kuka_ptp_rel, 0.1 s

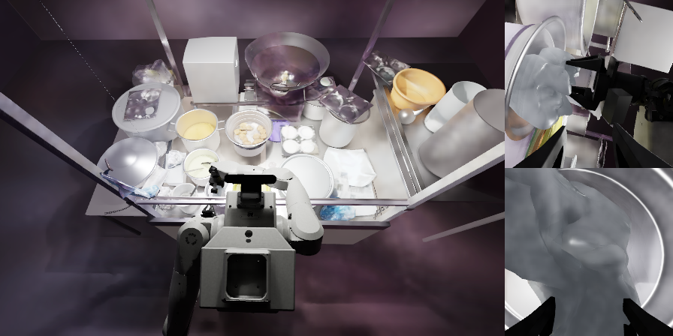R joints -58 1 91 70 25 11 79, 442 246 139, -13 2 -99, 10 99 1, 51. L joints -59 11 4 -127 111 -1 14, 277 271 210, 99 0 -15, 15 17 97, 38. Camera -197 -31 1553, 49 3 -87, 2 -100 -2

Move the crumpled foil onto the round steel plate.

R: PTP_REL {A1 -0.07, A2 0.07, A3 -0.03, A4 -0.07, A5 -0.08, A6 0.01, A7 0.04}
R: GRIP(46.5)
L: GRIP(38.2)
